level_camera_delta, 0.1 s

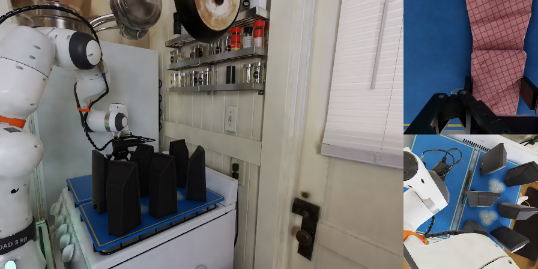R -411 384 1043, 0 100 2, -77 1 -63, 60. Camera 444, 0 17 99, 100 -3 0

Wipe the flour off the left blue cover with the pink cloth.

R449505452498500500459
